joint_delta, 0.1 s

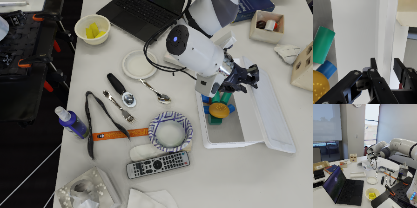R joints -3 86 -19 -45 98 166 2, 865 -223 124, 76 -1 -65, 65 0 76, 32. Camera 537 -553 689, 3 45 -89, 100 -6 0

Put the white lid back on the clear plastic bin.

R499502499503498499504468
